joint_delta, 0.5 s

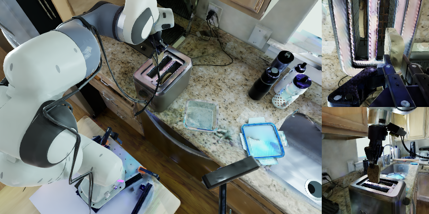R joints 11 -18 2 -132 -2 127 14, 496 114 302, 21 0 -98, 0 100 0, 18. Camera 40 -292 984, 34 29 -90, 64 -77 -1

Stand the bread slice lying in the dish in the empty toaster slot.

R500514501470497544509501
